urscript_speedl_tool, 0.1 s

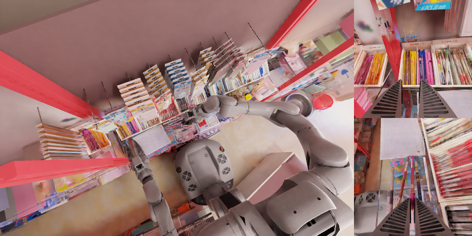R 49 1042 224, -45 88 -12, -33 -4 94, 8. L -271 962 72, -50 41 76, 86 12 50, 39. Camera 1310, 0 97 24, 100 0 0

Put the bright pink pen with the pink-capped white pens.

speedl(in_tool([0.013, -0.018, -0.064, -0.01, 0.37, 0.11]), a=5) # right
rq_move(255) # right
speedl(in_tool([0.000, 0.000, 0.000, 0.00, 0.00, 0.00]), a=5) # left
rq_move(170) # left
